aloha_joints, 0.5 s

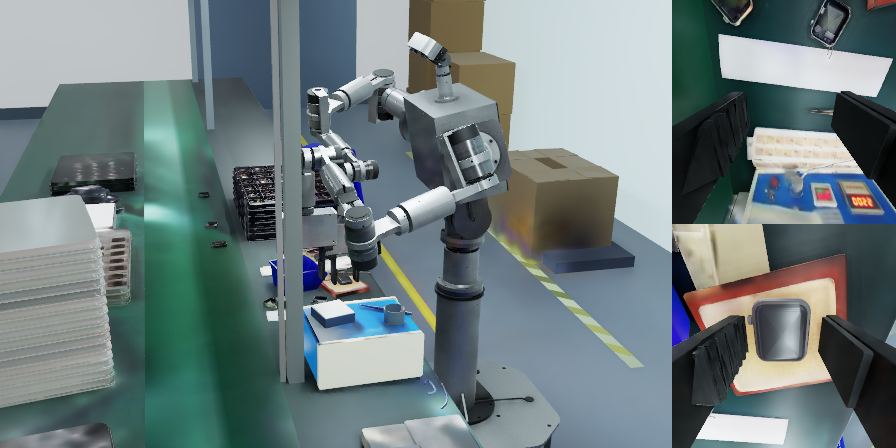R joints 9 109 3 -60 -97 -80 6, 385 79 29, 0 -1 -100, -100 -9 0, 52. L joints 8 56 -33 -103 -79 101 1, 516 248 119, 0 0 -100, -100 -9 0, 63. Base. Head 0 55. Camera 828 2116 931, -19 -92 -34, -98 20 0
[0.140, 0.977, -0.576, -1.790, -1.379, 1.768, 0.016, 0.87, 0.150, 1.897, 0.056, -1.044, -1.700, -1.399, 0.106, 0.73, 0.000, 0.000, 0.000, -0.001, 0.961]

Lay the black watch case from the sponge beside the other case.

[0.141, 0.979, -0.579, -1.790, -1.379, 1.770, 0.016, 0.86, 0.225, 1.816, 0.121, -1.121, -1.634, -1.463, 0.112, 0.73, 0.000, 0.000, 0.000, -0.001, 0.961]
